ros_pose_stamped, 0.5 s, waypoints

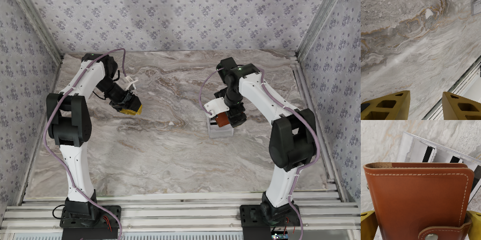R 346 -177 127, 10 3 -99, 91 39 10, 82. L 351 162 125, -27 -59 -76, -30 -70 65, 28. Camera -166 -7 970, 50 0 -87, 0 -100 -1
right_pose: {position: {x: 0.3464, y: -0.1772, z: 0.1273}, orientation: {x: 0.549, y: 0.834, z: 0.038, w: 0.035}}
right_gripper: {position: 0.0822}
left_pose: {position: {x: 0.3513, y: 0.1623, z: 0.1252}, orientation: {x: 0.920, y: -0.189, z: -0.077, w: 0.335}}
left_gripper: {position: 0.0280}

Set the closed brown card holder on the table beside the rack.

right_pose: {position: {x: 0.3660, y: -0.3071, z: 0.1195}, orientation: {x: 0.654, y: 0.756, z: 0.018, w: 0.019}}
right_gripper: {position: 0.0790}
left_pose: {position: {x: 0.3514, y: 0.1623, z: 0.1252}, orientation: {x: 0.920, y: -0.189, z: -0.076, w: 0.335}}
left_gripper: {position: 0.0277}
